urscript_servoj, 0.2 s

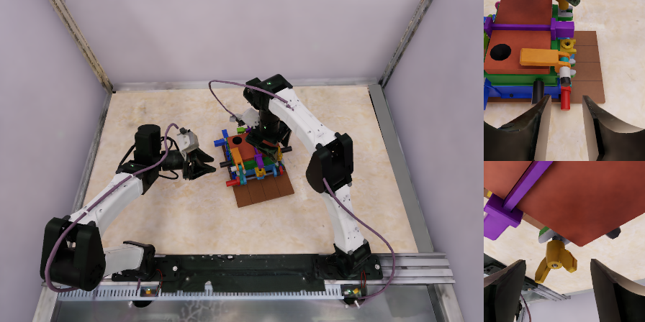R joints 33 129 131 -95 0 -25, 333 -109 143, -6 -2 -100, 84 -54 -4, 66. L joints -13 71 41 0 60 25, 270 96 180, 22 -94 -25, -97 -24 6, 32. Camera -159 -17 945, 49 3 -87, 0 -100 -3
servoj([0.5773, 2.2493, 2.2799, -1.6602, 0.0080, -0.4321]) # right
rq_move(59) # right
servoj([-0.2297, 1.2442, 0.7146, -0.0070, 1.0524, 0.4283]) # left
rq_move(159) # left

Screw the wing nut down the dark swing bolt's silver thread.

servoj([0.6031, 2.1994, 2.2050, -1.6291, 0.0046, -0.6600]) # right
rq_move(56) # right
rq_move(158) # left
